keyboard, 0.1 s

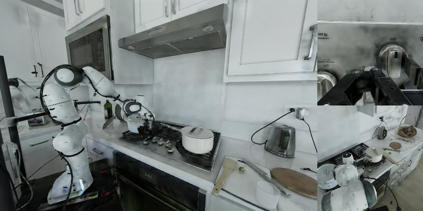R -105 414 874, 8 100 -3, -83 8 55, 36. Camera 459, 0 16 99, 100 1 0

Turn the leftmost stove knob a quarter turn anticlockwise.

-
